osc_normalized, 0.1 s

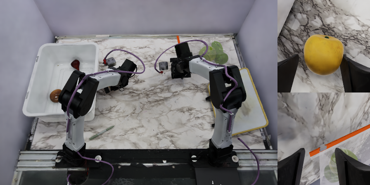R 474 -214 57, 50 6 -86, 86 8 51, 56. L 387 176 28, 53 44 -72, 52 -85 -14, 74. Camera -195 16 970, 50 2 -87, 0 -100 -2

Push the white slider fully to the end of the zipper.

[0.000, 0.000, 0.000, 0.003, 0.001, -0.007, -0.23, 0.000, 0.000, 0.000, 0.000, 0.000, 0.000, -0.63]
